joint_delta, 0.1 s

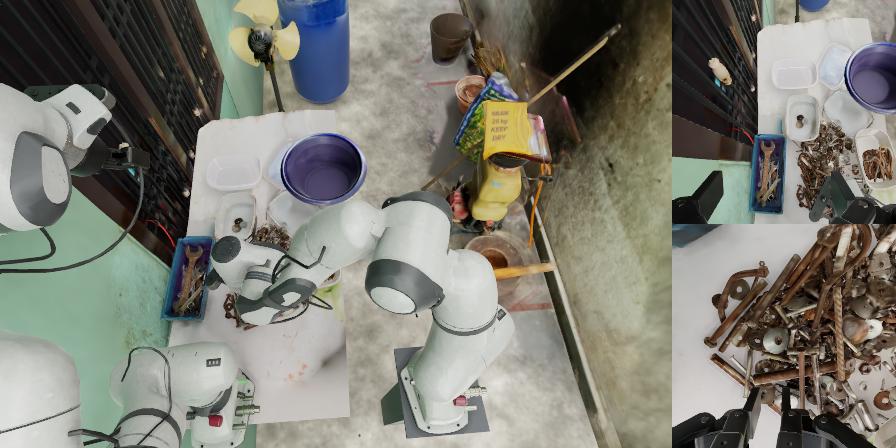R joints 37 19 28 -127 -14 144 16, 235 193 97, 1 1 -100, 85 -53 0, 21. L joints 4 -50 3 -122 0 98 8, 344 350 616, 45 -1 -89, -4 -100 -1, 88. Camera -141 -42 1197, 49 -2 -87, -7 -100 -2

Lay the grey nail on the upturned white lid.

R536501497452486540572499
